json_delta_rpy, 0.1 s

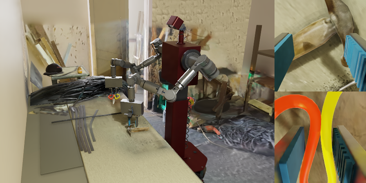R 430 -341 46, 1 0 -100, -97 26 -1, 24. L 459 241 58, -4 0 -100, 74 -67 -3, 45. Camera 952 1677 842, -32 -88 -34, -94 34 0

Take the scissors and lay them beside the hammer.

{"right": {"grip": 0.00}, "left": {"position": {"x": -2.7, "y": -13.3, "z": 0.9}, "rotation": {"roll": -0.2, "pitch": -0.1, "yaw": 1.4}}}
